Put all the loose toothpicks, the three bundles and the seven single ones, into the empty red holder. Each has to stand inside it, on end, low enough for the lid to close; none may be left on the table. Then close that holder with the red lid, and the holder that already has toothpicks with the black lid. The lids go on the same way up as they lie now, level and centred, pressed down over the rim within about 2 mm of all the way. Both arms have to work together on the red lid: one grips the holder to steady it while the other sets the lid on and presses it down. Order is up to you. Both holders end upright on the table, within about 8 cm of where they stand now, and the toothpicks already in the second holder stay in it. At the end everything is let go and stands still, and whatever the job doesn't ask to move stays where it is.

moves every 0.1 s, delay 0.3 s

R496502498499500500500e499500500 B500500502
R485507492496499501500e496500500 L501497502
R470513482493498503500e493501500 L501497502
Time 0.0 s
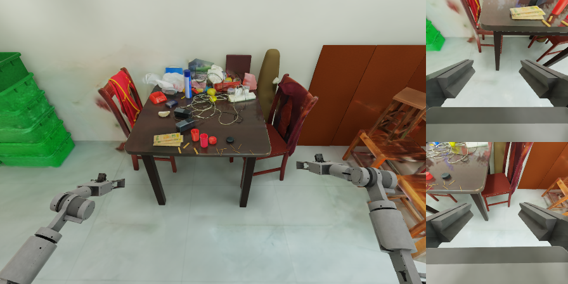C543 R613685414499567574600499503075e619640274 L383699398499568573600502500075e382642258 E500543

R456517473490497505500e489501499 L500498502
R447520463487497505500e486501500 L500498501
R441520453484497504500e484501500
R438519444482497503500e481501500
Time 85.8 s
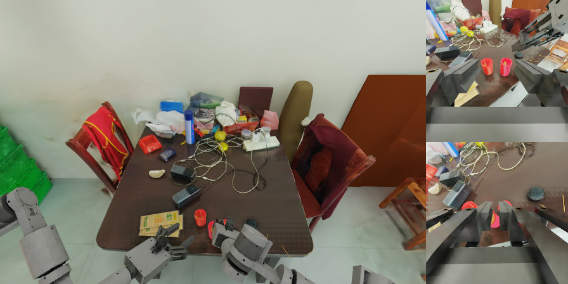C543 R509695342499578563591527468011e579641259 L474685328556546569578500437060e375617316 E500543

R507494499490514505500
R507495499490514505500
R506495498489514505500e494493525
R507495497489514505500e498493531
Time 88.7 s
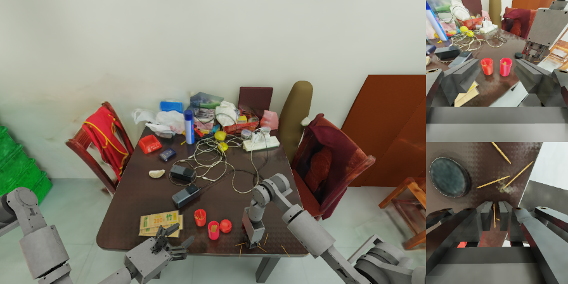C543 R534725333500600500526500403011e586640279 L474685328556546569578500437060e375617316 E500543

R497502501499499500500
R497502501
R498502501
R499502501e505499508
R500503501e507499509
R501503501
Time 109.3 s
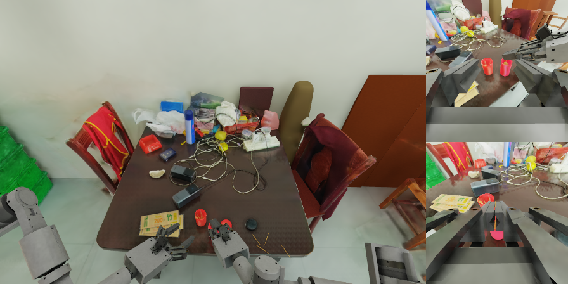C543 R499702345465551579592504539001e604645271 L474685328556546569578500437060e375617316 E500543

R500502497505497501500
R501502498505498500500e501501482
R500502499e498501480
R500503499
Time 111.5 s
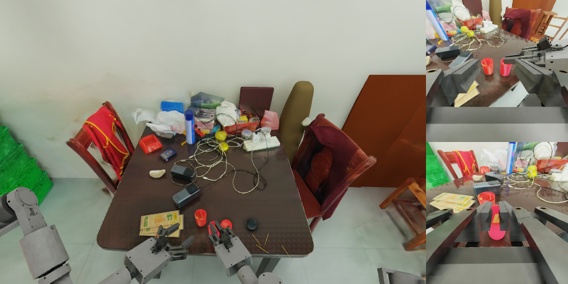C543 R499705344461542582590500543011e605646257 L474685328556546569578500437060e375617316 E500543

R500486500
R505489500493505500500
R510493500486510501500
R511494500484511502500
R511495499484511501500
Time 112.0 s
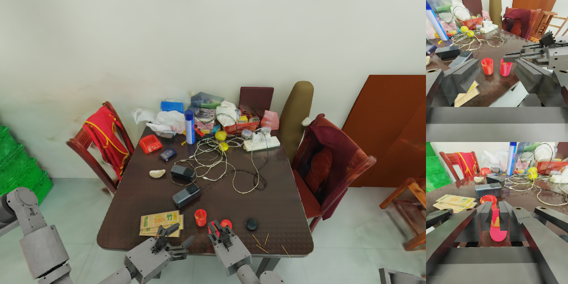C543 R499702344462544581591500542011e604646257 L474685328556546569578500437060e375617316 E500543

R510495499485511501500
R510495500485511501500
R510494499485511501500e482497517
R510494499484511501500e482496523
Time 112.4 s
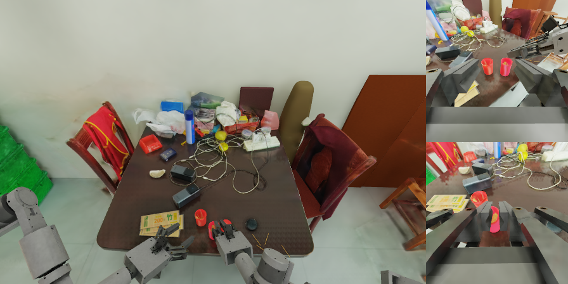C543 R504700343474562574596509526011e599646256 L474685328556546569578500437060e375617316 E500543

R510493500485510500500
R510493500485511501500
R510494500485511501500
R509494499485511501500e484491532
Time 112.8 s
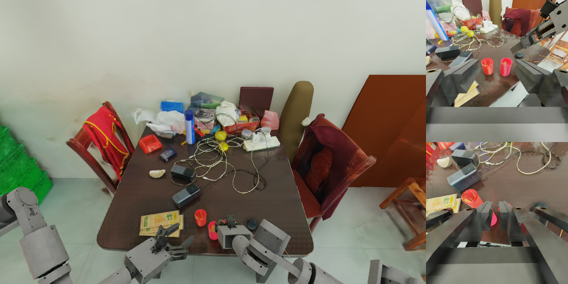C543 R509698343485578561599513508011e591644262 L474685328556546569578500437060e375617316 E500543

R509493499484511501500e488490538
R510492501485510500500
R510492501485510500500
R509493500485510501500e491487532
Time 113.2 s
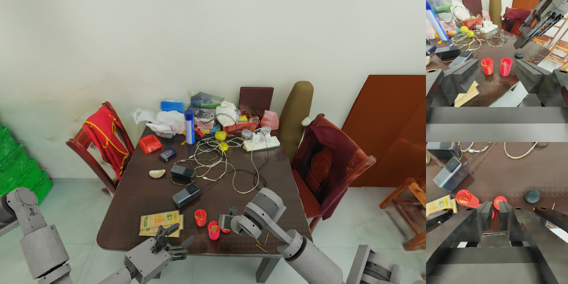C543 R513695342492590543598514488011e582641271 L474685328556546569578500437060e375617316 E500543

R510493500485511501500e495486535
R511493500485511500500
R510493500485510500500
R509493500485510501500
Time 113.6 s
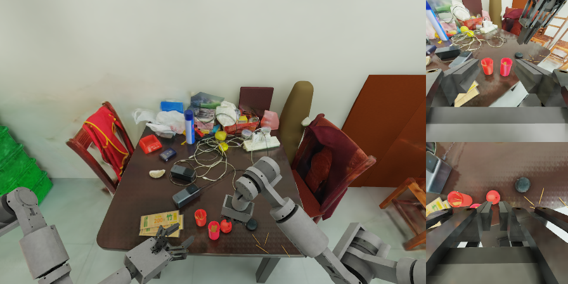C543 R517692342497598522595509470011e576635284 L474685328556546569578500437060e375617316 E500543

R505495500492506500500e502491520
R501498501e505497511
hold
hold
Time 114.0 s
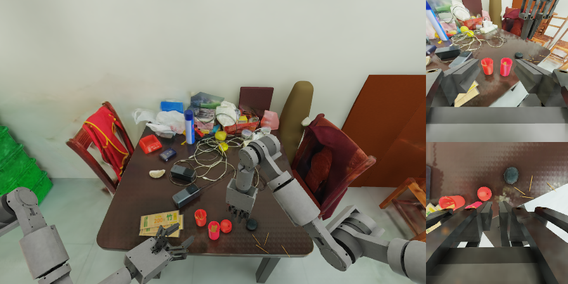C543 R522689342499600501589501454011e573630294 L474685328556546569578500437060e375617316 E500543

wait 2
R509511502499500501500e509505497
R532539505e529516489
R560567506499501501500e551526478
R580578501e562527470
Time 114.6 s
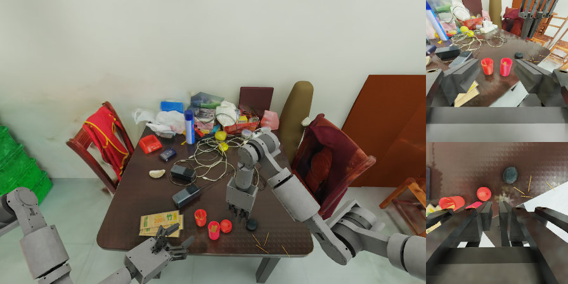C543 R522690342499600500589501455011e576630295 L474685328556546569578500437060e375617316 E500543

R581569495500501498500e559521469
R558544494e540512478
R525517497e517505490
R505503499
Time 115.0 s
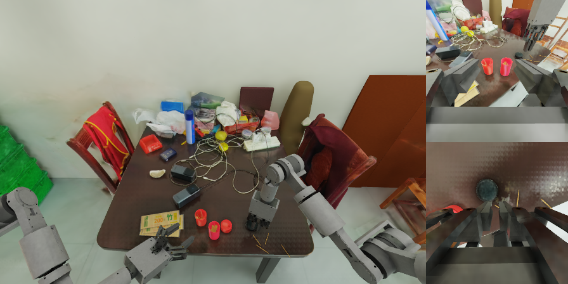C543 R553720343499600499589500454011e595639287 L474685328556546569578500437060e375617316 E500543

hold
hold
hold
R498500500
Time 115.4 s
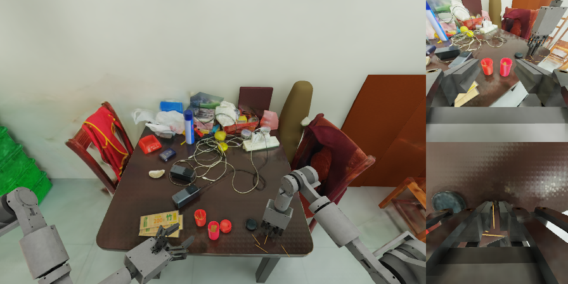C543 R559725342500600499589499454011e603641283 L474685328556546569578500437060e375617316 E500543

R497501501
R497502500501500500500
R497502500
R498501500
R499502500
R499503500
R500503500
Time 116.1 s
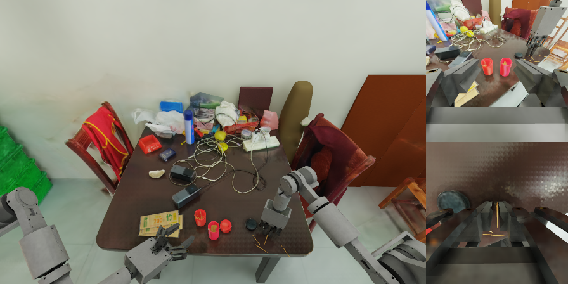C543 R557725343500600500589500454011e602641283 L474685328556546569578500437060e375617316 E500543

hold
hold
hold
hold
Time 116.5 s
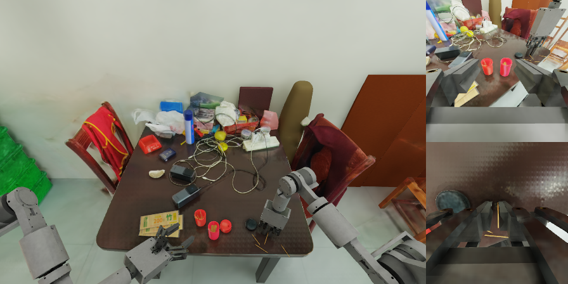C543 R557726343499600500589501454011e602641283 L474685328556546569578500437060e375617316 E500543

R500500500500500500494
R500502500500500500494
hold
R500500500500500500505
R500500500500500500505
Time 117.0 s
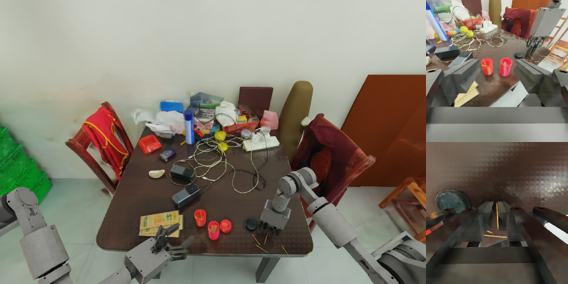C543 R557726343500600500589501454004e602641283 L474685328556546569578500437060e375617316 E500543

hold
hold
R499500500
hold
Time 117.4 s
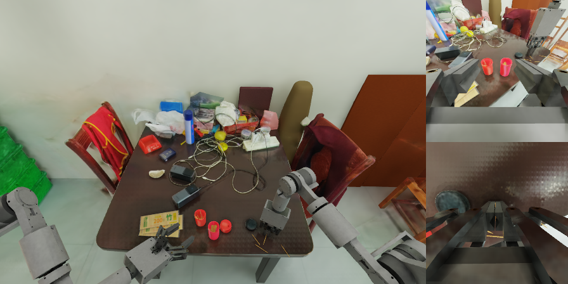C543 R557726343500600500589500454001e601641283 L474685328556546569578500437060e375617316 E500543

R500500500
R500499500
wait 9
R494490501
R487480502501499500500
R482482504504497500500
R480486504506496500500
R480487504507495500500
R480487503507495500500
R481487503506496500500
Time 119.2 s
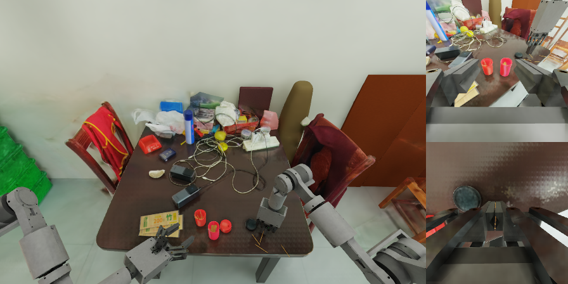C543 R552720344500600504590502457001e599641283 L474685328556546569578500437060e375617316 E500543

R481488503506495500500
R481488503506495500500
R482488503506496500500
R482488503507496499500
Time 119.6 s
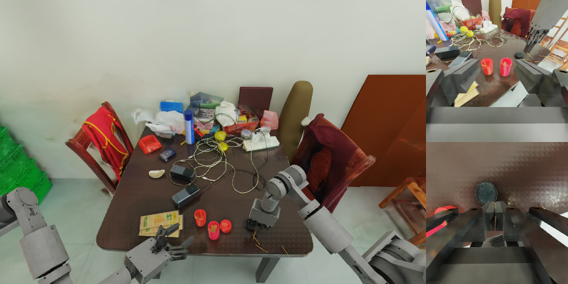C543 R543714345499599514593506464001e595641281 L474685328556546569578500437060e375617316 E500543

R482488503507495499500
R483488502506495500500e500499503
R484489502506495500500e501499505
R484489503506495500500
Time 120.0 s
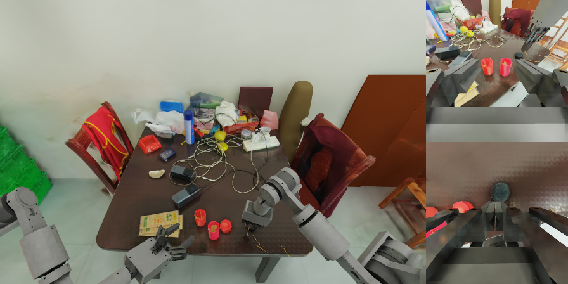C543 R536710346499597523595508470001e593641280 L474685328556546569578500437060e375617316 E500543

R484489502506496500500
R484489502507496500500
R484490502507495500500
R484490502506495500500e500499505
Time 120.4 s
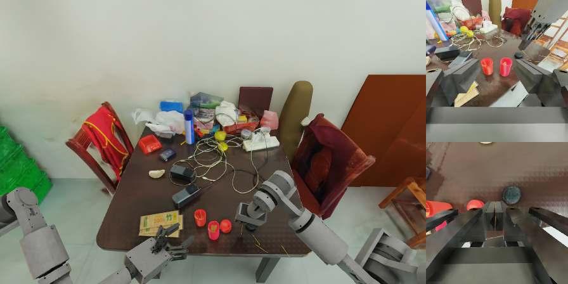C543 R529705347497595531597510478001e592641280 L474685328556546569578500437060e375617316 E500543

R485490501506496499500e500498507
R485490501506495499500
R485490501506495500500
R486492501506496500500
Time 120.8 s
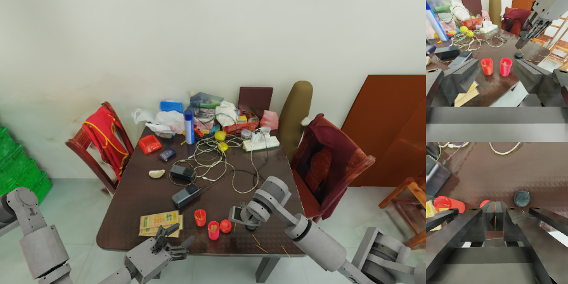C543 R521701347494591540598512486001e591641280 L474685328556546569578500437060e375617316 E500543

R487494501506496500500
R491496501504497500500e503499506
R491498501504497500500e503499507
R488498501506496499500
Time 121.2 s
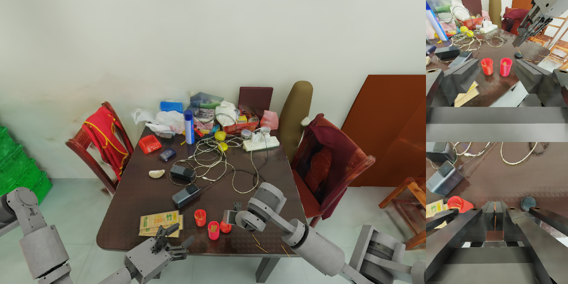C543 R516697348492587548599513493001e590641281 L474685328556546569578500437060e375617316 E500543

R492498501504497500500
R491498500503497500500
R488498500505496500500
R487497501507495500500e502499505
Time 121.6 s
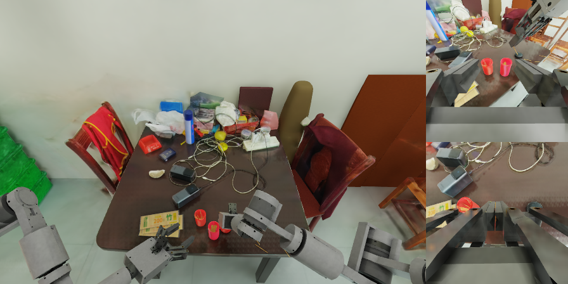C543 R511695348489584554599514499001e590641282 L474685328556546569578500437060e375617316 E500543

R487498501507495499500e502499507
R487499500506495499500
R488498500506496500500
R491502499506496500500
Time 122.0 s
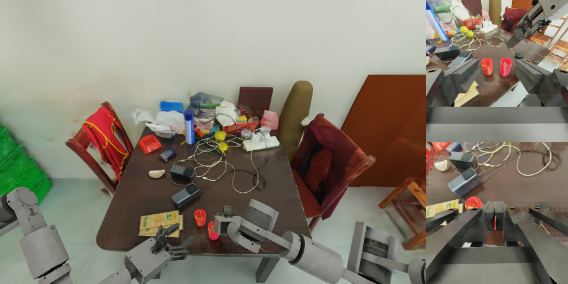C543 R506695348485579560599514506001e591641282 L474685328556546569578500437060e375617316 E500543

R493505499506495500500
R496506498507495500500
R498507498507496499500
R498507498506495499500e509502499
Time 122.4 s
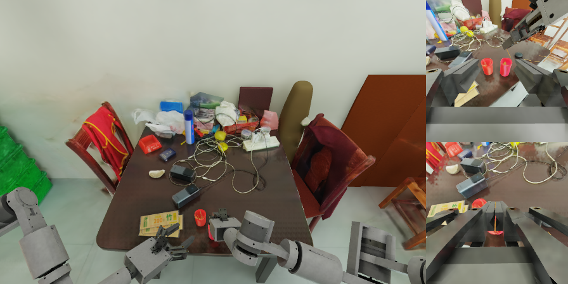C543 R501694348481573566598513514001e591641282 L474685328556546569578500437060e375617316 E500543

R499507498506495500500e511502497
R500507498507496500500
R500506497507496499500
R500505497506495499500
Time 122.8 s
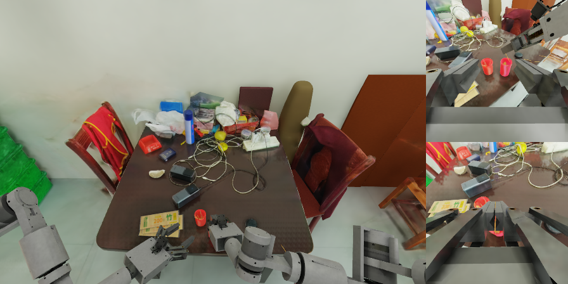C543 R499697347476566571597511522001e595642280 L474685328556546569578500437060e375617316 E500543

R500506497506495500500
R500504499504497500500e504504481
R499503499504497499500e503505477
R500504497504497500500
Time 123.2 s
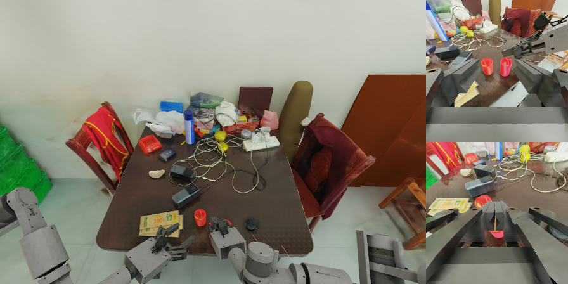C543 R499700346471559576595509529001e599644277 L474685328556546569578500437060e375617316 E500543

R500503497503498500500
R500503499504498500500
R500503498505497500500e504503483
R500502498504497499500e504503481
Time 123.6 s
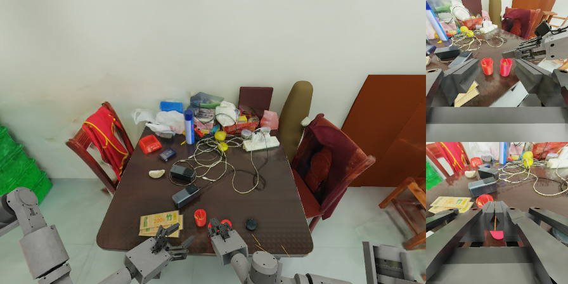C543 R499701345468554578594507534001e602645271 L474685328556546569578500437060e375617316 E500543

R500503498503497499500
R499503498504497500500
R499502497504497500500e503501487
R500502498504497499500e503501484
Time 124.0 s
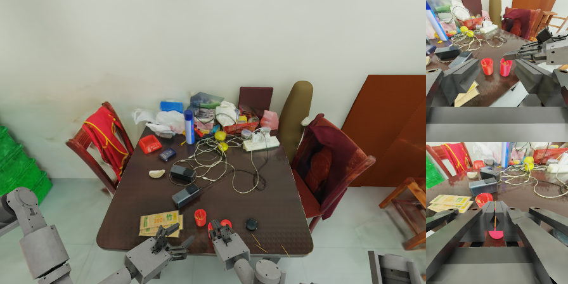C543 R499703344465550580593504538001e603646266 L474685328556546569578500437060e375617316 E500543

R501503498505497500500
R500502499504497500500
R499502498
R501503500e498500487
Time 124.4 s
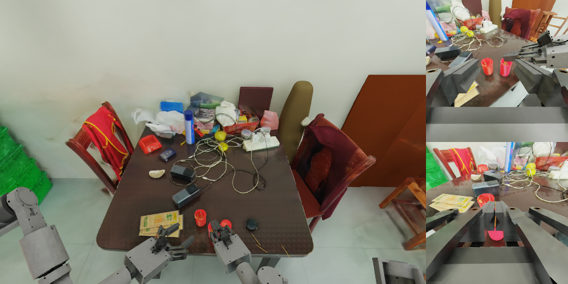C543 R499703344462544581591502542001e605646263 L474685328556546569578500437060e375617316 E500543

R501503500e497500485
R500503499
hold
R500501500
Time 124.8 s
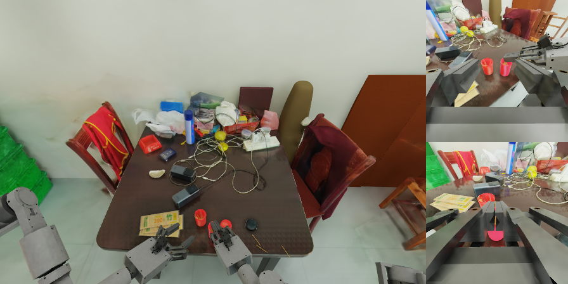C543 R499704344460542581590500544001e606646260 L474685328556546569578500437060e375617316 E500543

R501502500
hold
Re498500494
Re497500494
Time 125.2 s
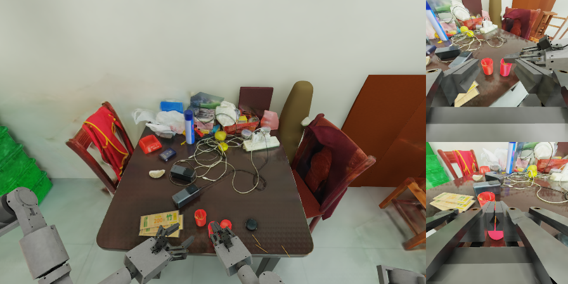C543 R499705344460542581590500544001e605646259 L474685328556546569578500437060e375617316 E500543

hold
hold
hold
hold
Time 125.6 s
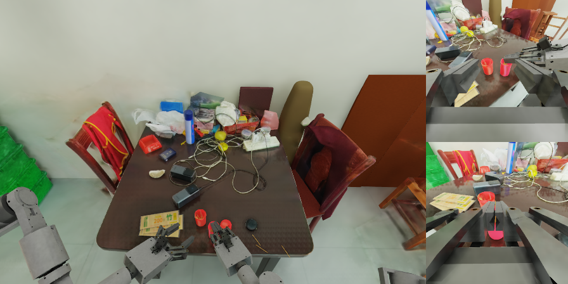C543 R499705344460542581590501544001e605646257 L474685328556546569578500437060e375617316 E500543

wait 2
R500500500500500500511
R500500500500500500511
R500500500500500500508
hold
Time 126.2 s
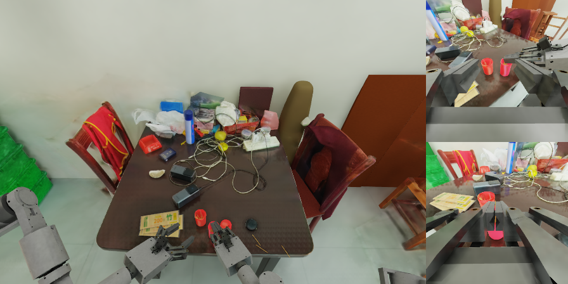C543 R499705344460542581590501544003e605646257 L474685328556546569578500437060e375617316 E500543

hold
hold
hold
R500493500
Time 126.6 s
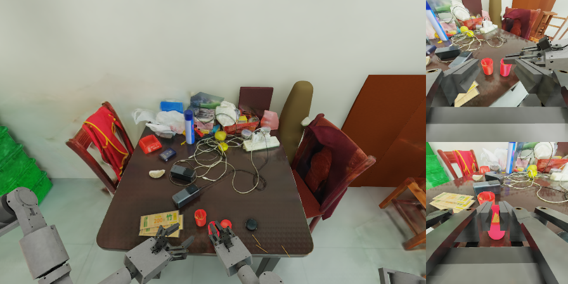C543 R499705344460542581590501544011e605646257 L474685328556546569578500437060e375617316 E500543

R500486501
R505488499493500497500
R512492498485501493500
R514494497482501493500
R513494497483501494500
R513493497483501494500
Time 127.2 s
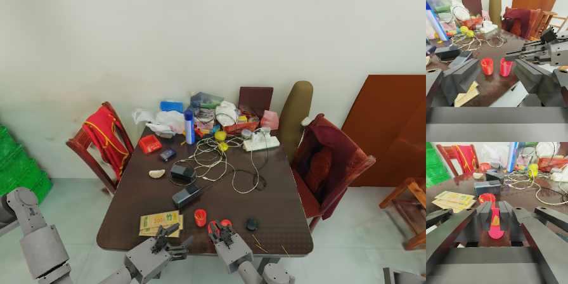C543 R500702343462550578589499545011e606646258 L474685328556546569578500437060e375617316 E500543

R512492497483501493500
R512492498483501493500
R512492497483500493500
R512491498483500493500
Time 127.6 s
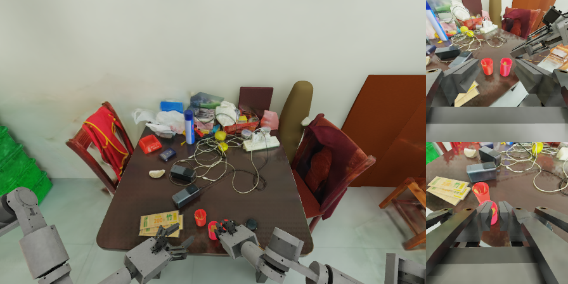C543 R508699341472575560590499544011e603645268 L474685328556546569578500437060e375617316 E500543

R512491498484501493500
R512491497484501493500
R512491497483500492500e480483538
R512490498483500492500e481481540
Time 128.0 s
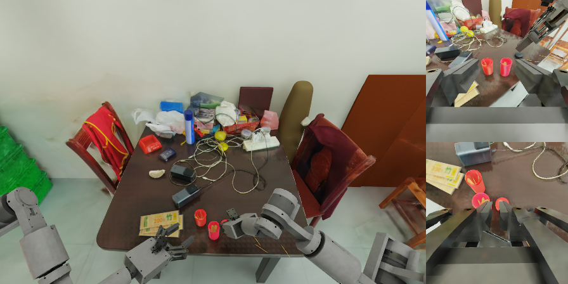C543 R513695340481590539590500544011e595641280 L474685328556546569578500437060e375617316 E500543

R511490499484500493500
R511491497484500493500
R512490497483500492500
R506493499491500496500
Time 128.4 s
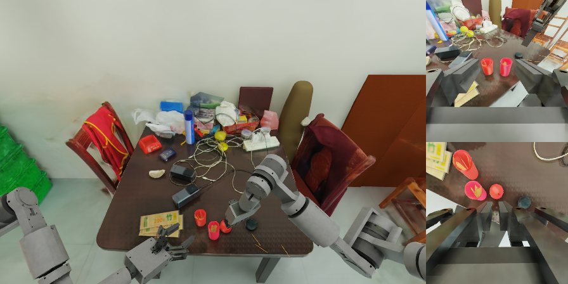C543 R518692339492598518590500544011e587636293 L474685328556546569578500437060e375617316 E500543

R501497501
hold
hold
hold
